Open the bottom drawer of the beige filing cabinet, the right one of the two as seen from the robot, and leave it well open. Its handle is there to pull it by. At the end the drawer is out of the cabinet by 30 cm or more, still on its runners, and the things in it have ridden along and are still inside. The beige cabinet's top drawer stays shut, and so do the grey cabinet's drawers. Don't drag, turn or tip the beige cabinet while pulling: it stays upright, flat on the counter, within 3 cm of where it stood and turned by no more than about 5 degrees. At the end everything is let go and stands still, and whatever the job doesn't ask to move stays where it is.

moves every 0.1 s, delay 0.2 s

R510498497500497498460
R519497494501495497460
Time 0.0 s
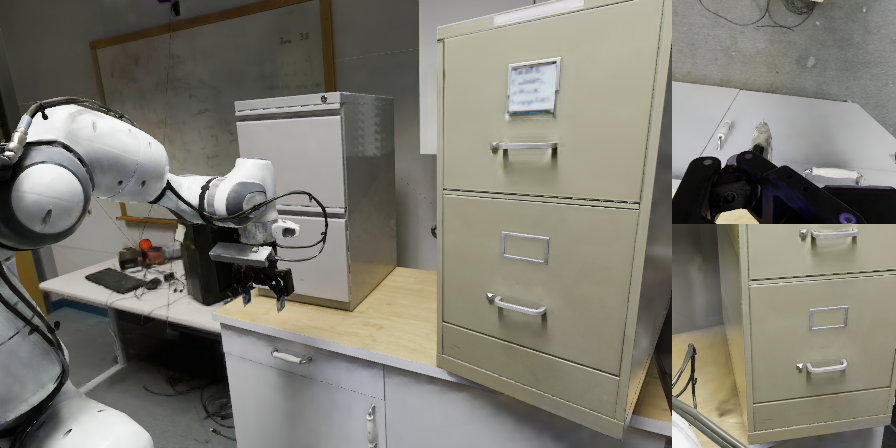C514 R451603467496600502408495539083e406513358

R538493488501490494460
R555490483502486491460
R570486479503483488470
R577482477503480486479
R580480476503479486489
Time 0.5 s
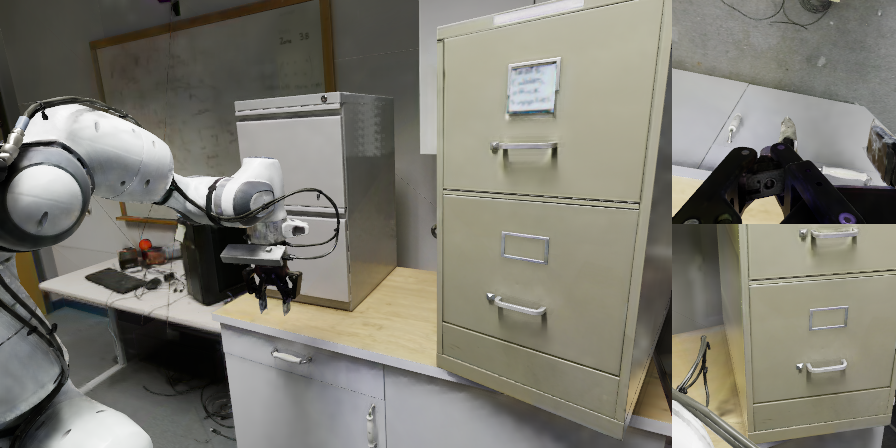C514 R461603464500600503405499530046e406513357

R580480475503478485500
R580480476503477485500
R580481476503477485500
R580481476503477485500
R581481476502477485500
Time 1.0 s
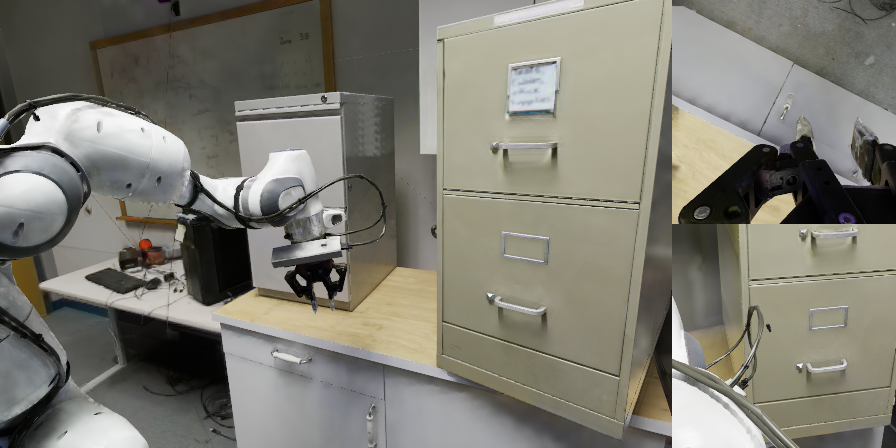C514 R493597454516598510401516503030e409514355

R582481477502477485500
R583482478501477484500
R584483479501478484500
R584484480501478485500
R584484482502478486500
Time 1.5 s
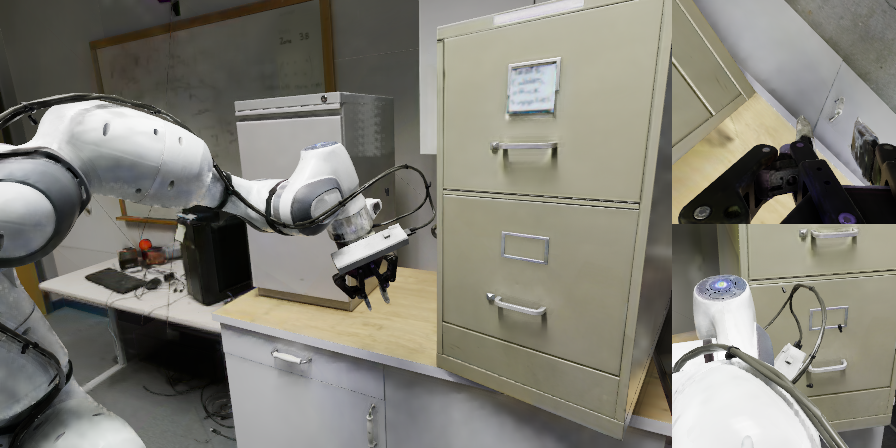C514 R522591444530593520409534478030e413514355

R585483483502478486500
R586483483502478485500
R586482484502478484500
R581483487501479485500
R576484489501481486500
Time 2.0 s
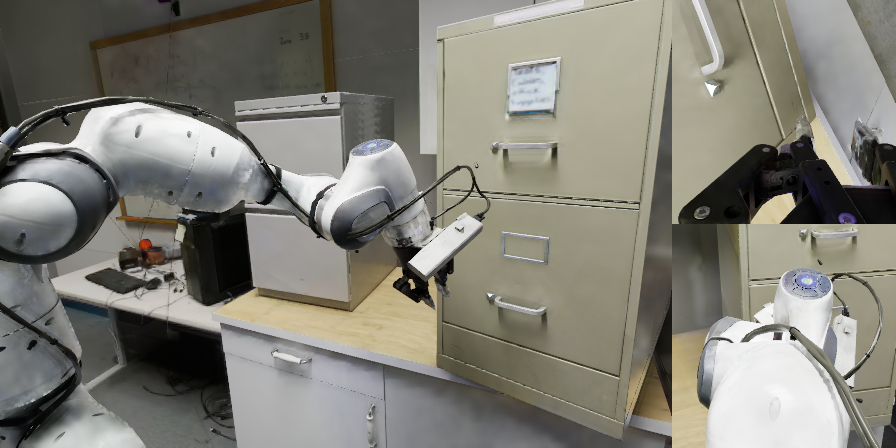C514 R548586435537588531422547459030e420515360

R565486493500484488500
R556488494499487489500
R541491497499490493500
R530493499499492495500
R519494501500494497500
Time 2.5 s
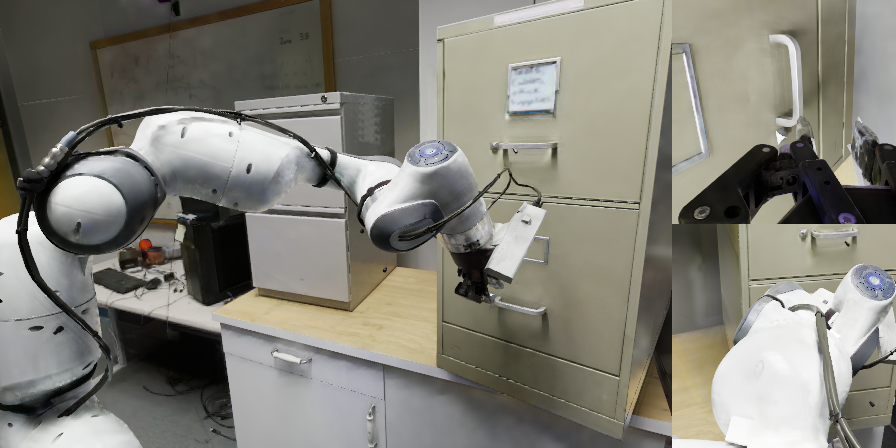C514 R572582430542580542441560445030e430518371

R511494502500496499500
R506495503
R504495503
R504495502
R503496501
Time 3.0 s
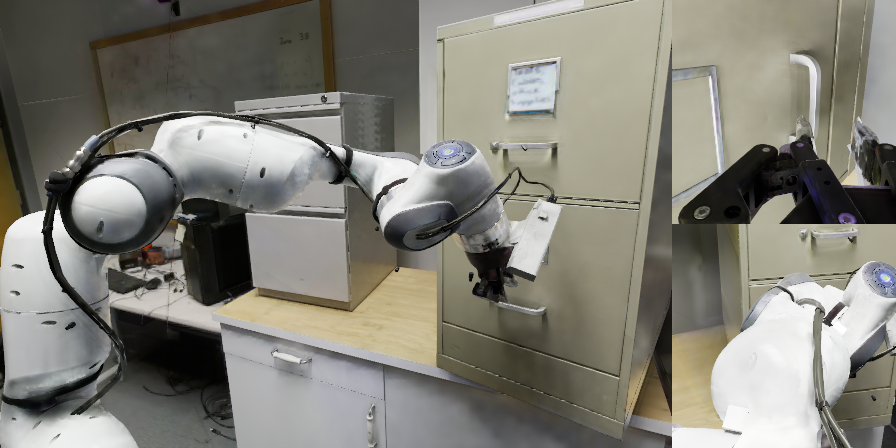C514 R576581430543580543444560443030e434519374

R503497501
R502498500
hold
hold
hold
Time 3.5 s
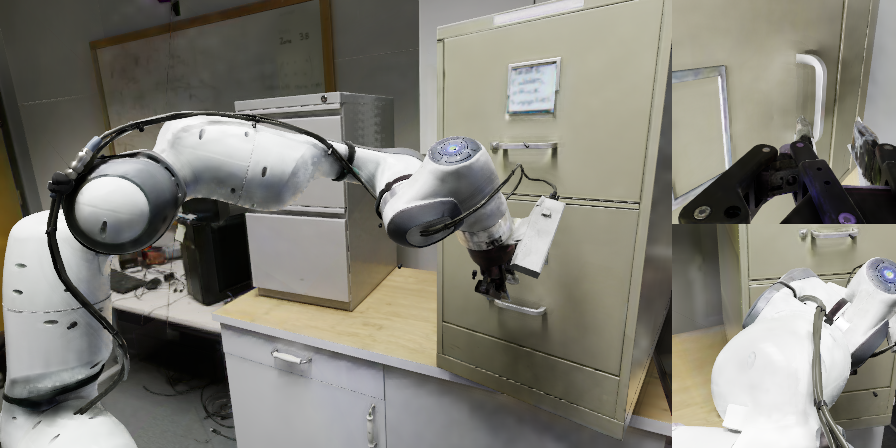C514 R577580430542580544445561442030e434520375

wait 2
R504509504
R509517507
R513524511
R515526512
R516524512
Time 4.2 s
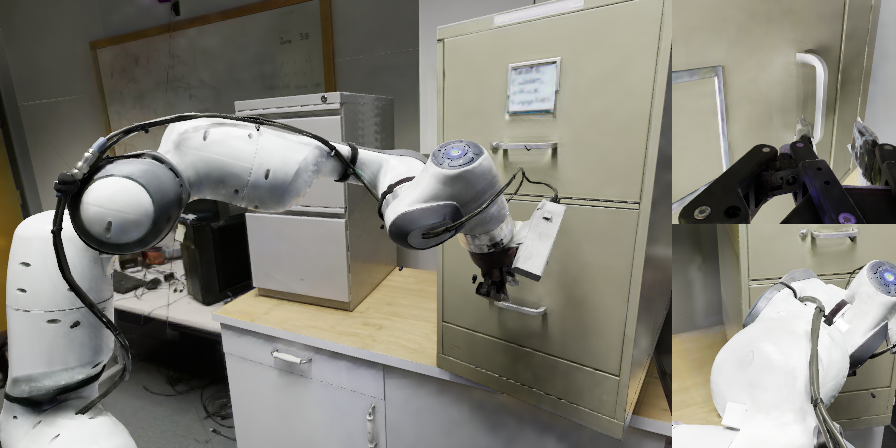C514 R578583431541580544445560442030e436521377

R515518510
R514512508500501497500
R513508506500501497500
R511506505500501497500
R510505505500501497500
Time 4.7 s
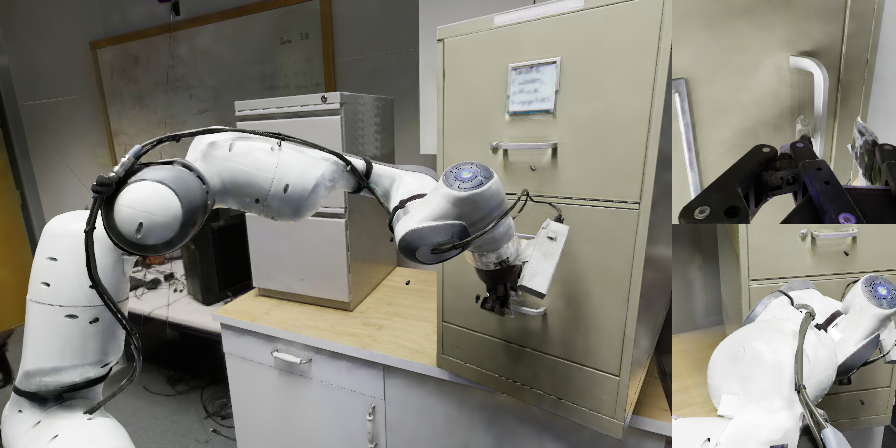C514 R581592435539581544444559442030e440524381

R509504504500501497500
R509504504500501497500
R509505504500502497500
R508503503500502497500
R507501503500502497500
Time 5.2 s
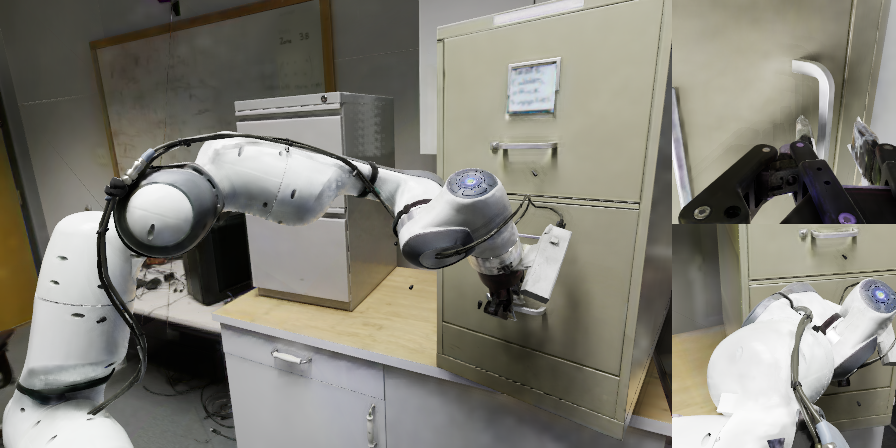C514 R583594436539580544445559441030e442525383

R505499502500501497500
R505498501501501497500
R504498500501501497500
R504498500500502497500
R503499500
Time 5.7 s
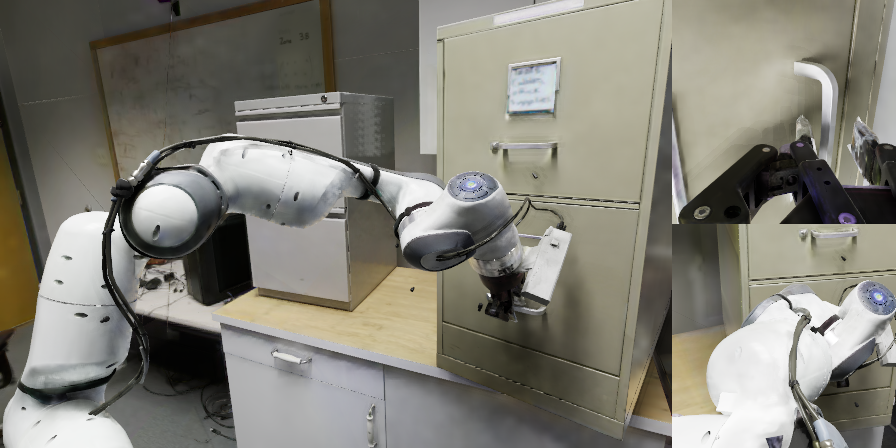C514 R584594437540580545445560442030e443526384

hold
R499502500
R498502499
R498502498
R497501498
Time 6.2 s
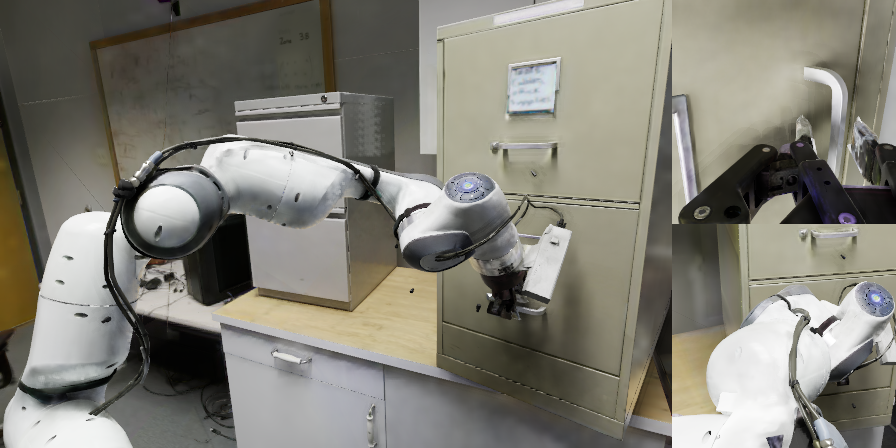C514 R585594437543579544446561442030e443526384

R497501498
R497500499
R498499499
R498498499
R498498500
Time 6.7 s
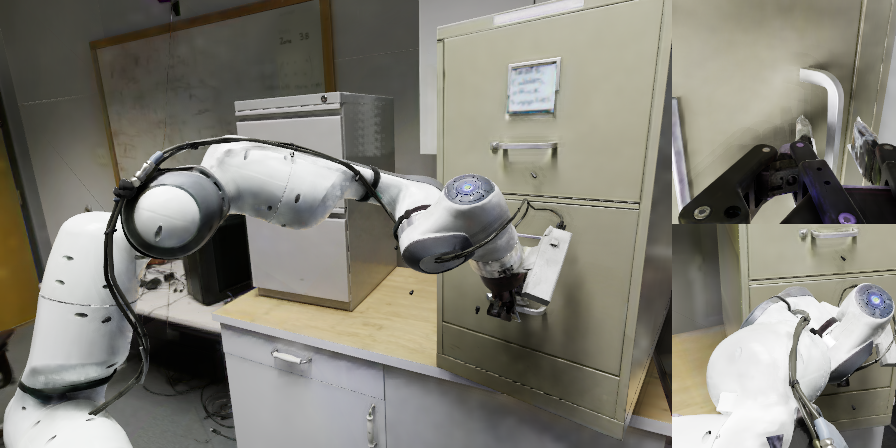C514 R585595437543579544446561442030e443526384

R498498500500500501470
R498498500500500501470
R498499500501499500474
R497499500501499500483
R494499497501499500489
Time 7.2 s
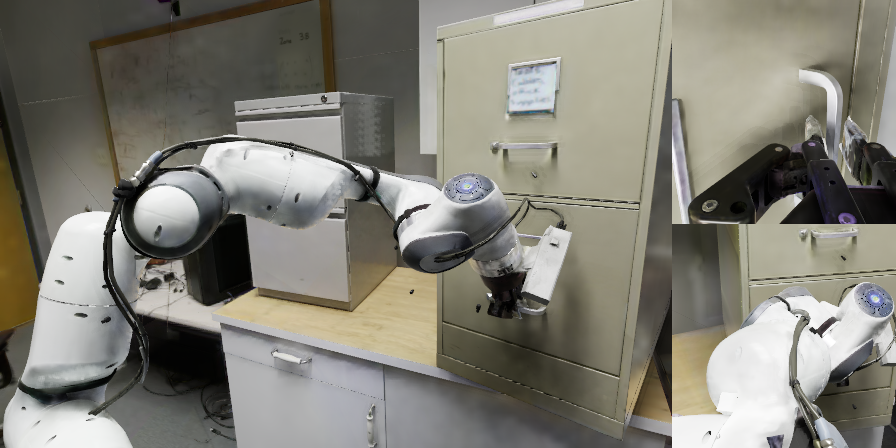C514 R585594437543579543445561442012e443526384

R490499493501499500489
R481499483501499500489
R472499474
R463499465
R456499458
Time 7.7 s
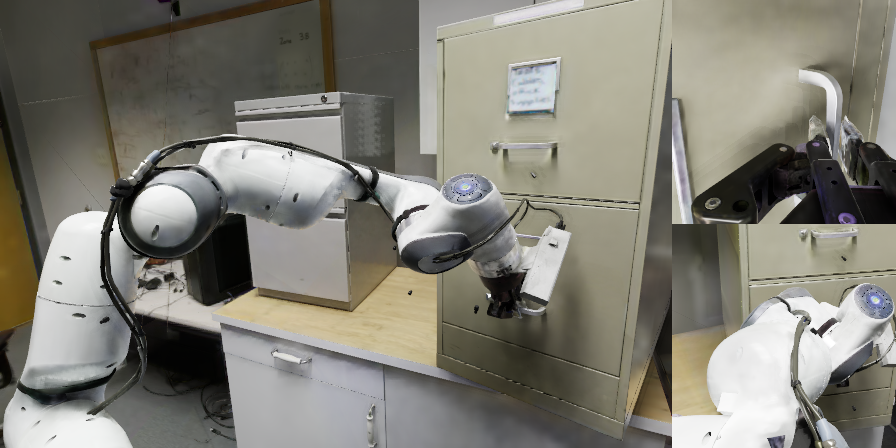C514 R583594435543579543445561443012e441524382

R457499458
R455499457
R455499456
R455499457
R455499456
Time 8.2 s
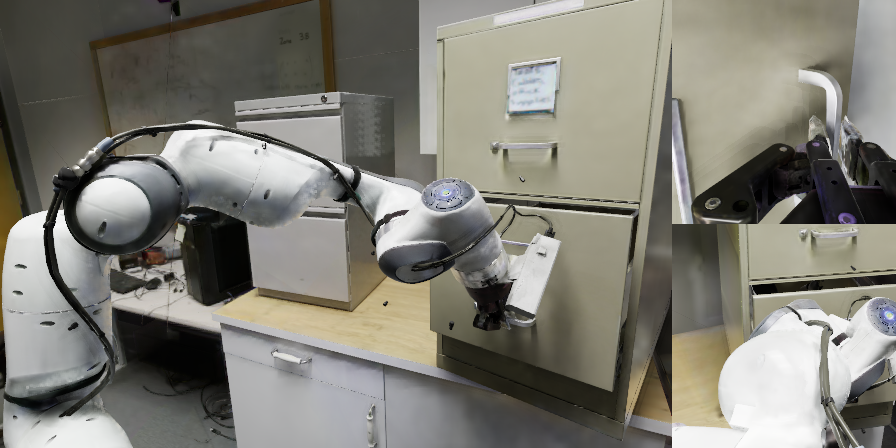C514 R572594424543579543445561443012e432519372

R454499456
R455499456
R455498456
R455498456
R456498457
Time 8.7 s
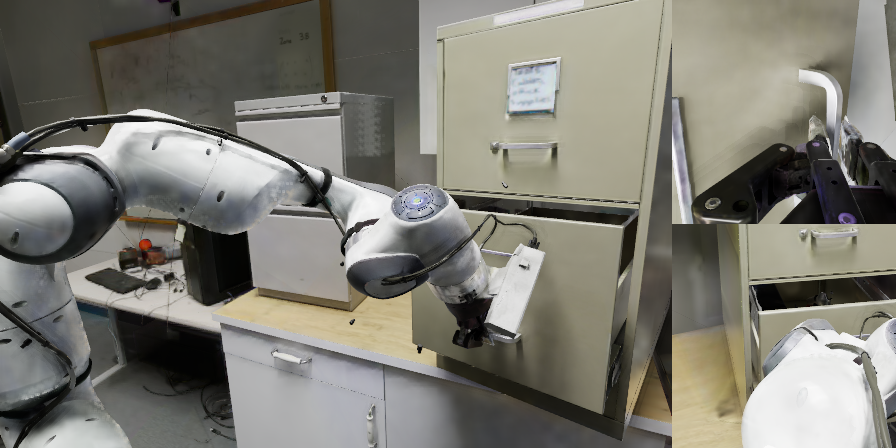C514 R560594410543579543446561442012e421515358

R456498457
R456498457
R457498459
R457498458
R457498458
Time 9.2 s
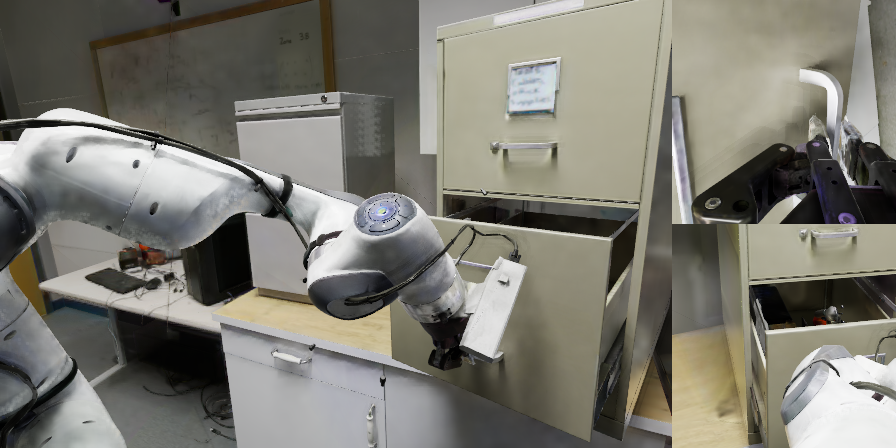C514 R547594397543579543446561441012e408515346

R457498459
R457498458
R458498460
R464498466
R468498471
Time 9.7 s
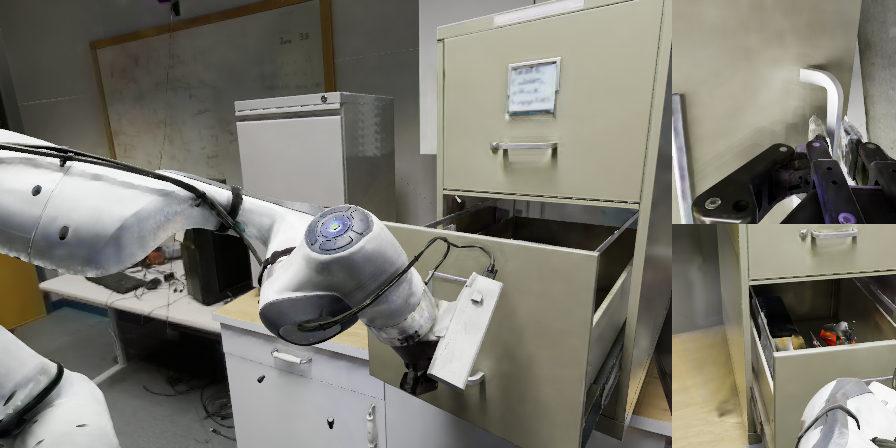C514 R535594384544579543447561441012e394518337

R473497475
R477497480
R480497484
R483497486e482511489
R488497492502499502490e489508490
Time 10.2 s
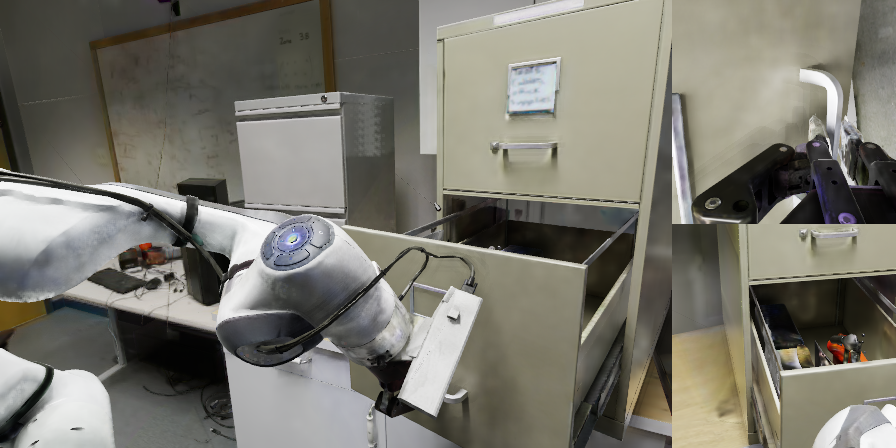C514 R528594376544579543447561442012e385522333

R493497497502499503490
R497497501502499503490
R500497504502499503490
R502497506502499503490
R502497506502499503490
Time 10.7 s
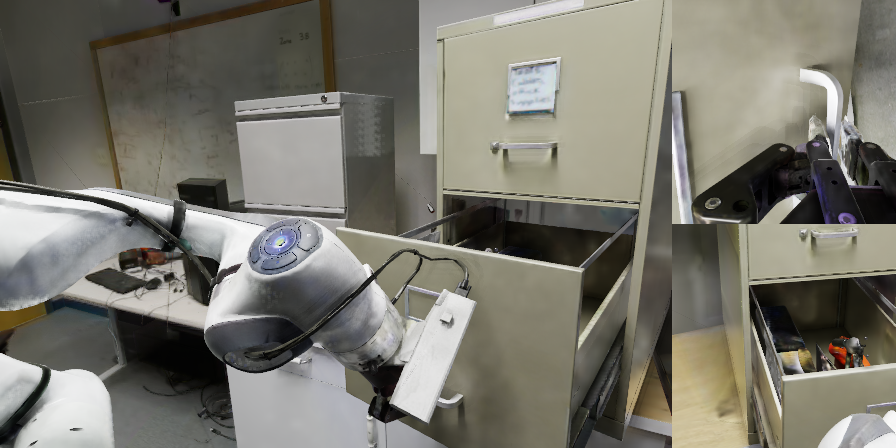C514 R526594374544579542447561441012e382523331

R502497506502499503490
R502497506502499503490
R502497506502499503490
R502497506502499503490
R502497506502500502490
R502497506
R502497506
R502497506
R502497506
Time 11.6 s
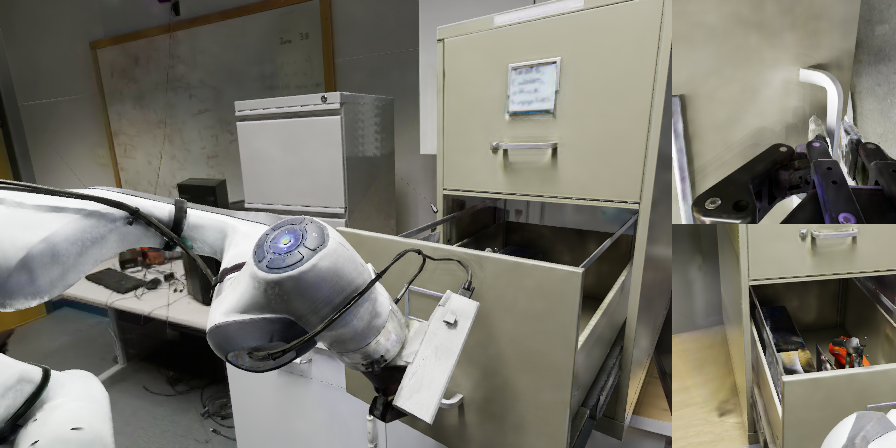C514 R526594374543579543446561441012e383523331

R502497506
R502497506
R502497506
R502497506
R502497506502500501519
R502497506502500501519
R502497506501500501518
R504496501501501500516
R501492492500501499506
R500500500500500500500
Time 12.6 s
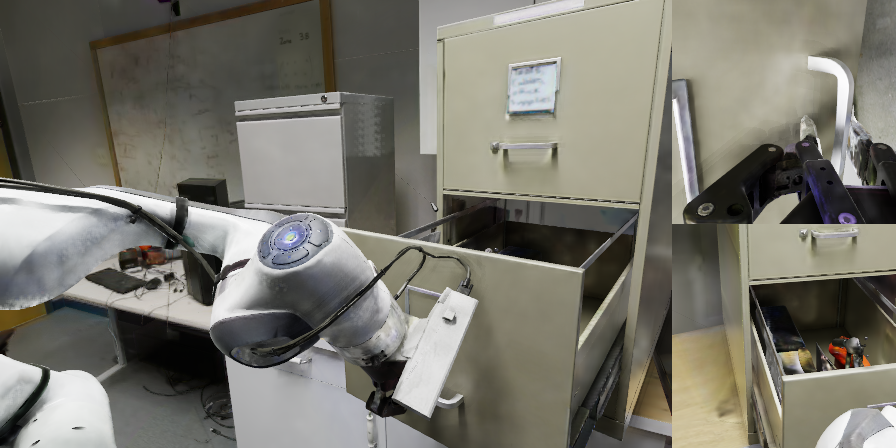C514 R525595377540580545445560442031e384523330

R500500500
R501502499
R502501498
R502501497
R503501497
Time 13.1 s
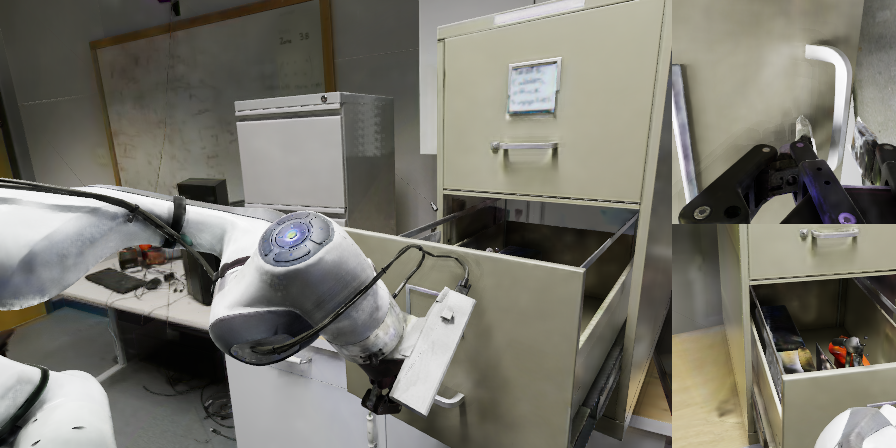C514 R524594378539580545445560442030e382524329

R500498494
R498494491
R493486487
R490480481
R488476476
R487475471
R487477471498502499540
R488480473498502499540
R490485476498502499540
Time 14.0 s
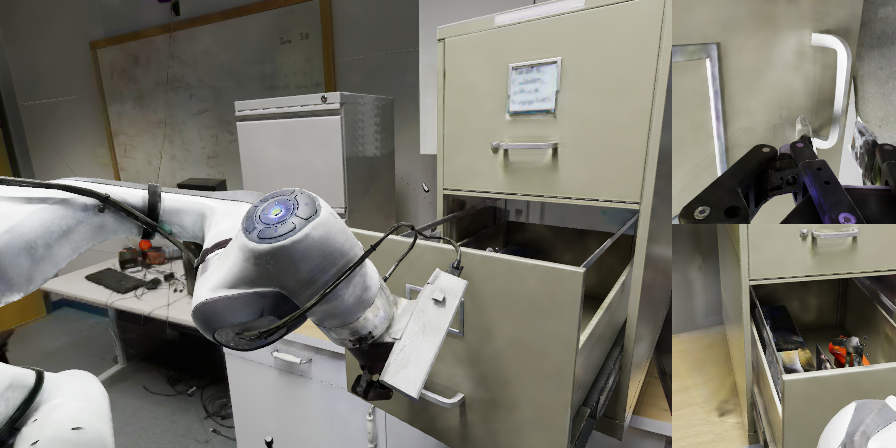C514 R520586376539579547446561442034e378526328

R493488478498502499540
R496494481497502500532
R498498483497502500523
R500501485497502500514
R501503486497503500505
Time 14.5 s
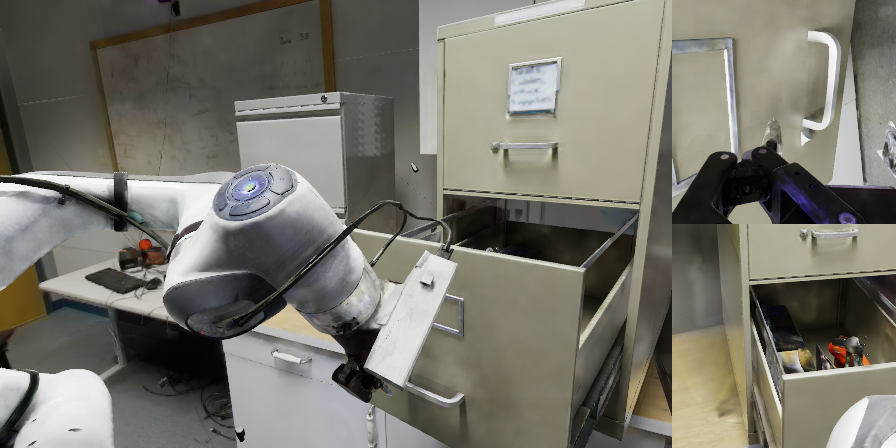C514 R517580373539579548447562442079e373529327

R501503486497503500500
R501503486497502499500
R501503487497502499500
R501503491
R501503496
